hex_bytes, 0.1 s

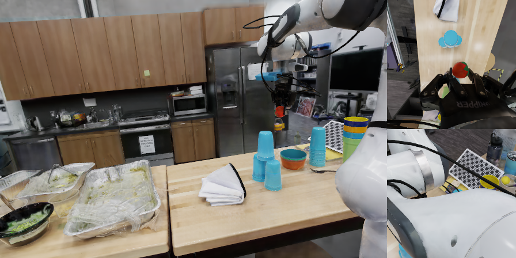R 372 199 879, -3 100 -1, -23 0 97, 50. Camera 506, -3 26 96, 99 10 0

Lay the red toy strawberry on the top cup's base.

8F27DB7FB7F5801806E24
